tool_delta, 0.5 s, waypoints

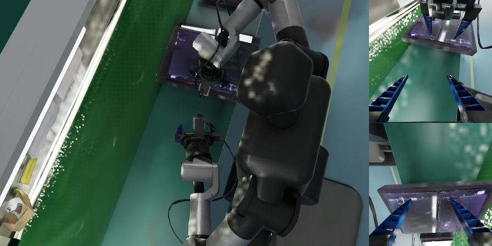R 102 1443 767, 2 100 9, -95 -1 31, 101. L 44 1443 571, -3 58 82, 100 1 3, 102. Camera 1561, 0 93 38, 100 0 0

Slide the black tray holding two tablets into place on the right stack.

R521513504499498494501 L490494486501498500501
